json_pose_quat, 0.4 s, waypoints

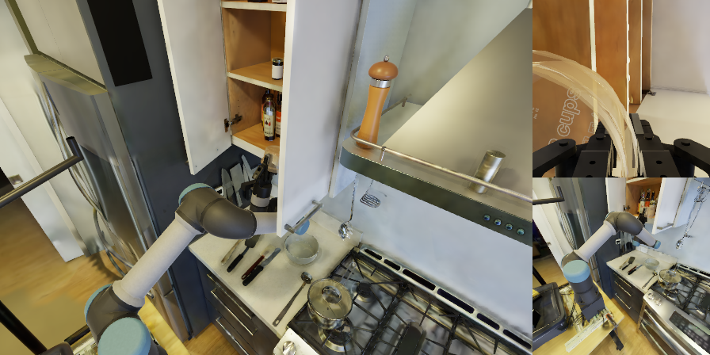R 670 109 615, 27 0 96, -96 -1 27, 9. Camera 26 -485 1154, 59 56 -58, 68 -73 0
{"arm": {"position": [0.670, 0.109, 0.615], "rotation": [0.698, 0.095, 0.098, 0.703], "gripper": 0.009}}

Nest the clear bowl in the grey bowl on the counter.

{"arm": {"position": [0.618, 0.109, 0.630], "rotation": [0.699, 0.109, 0.113, 0.698], "gripper": 0.010}}
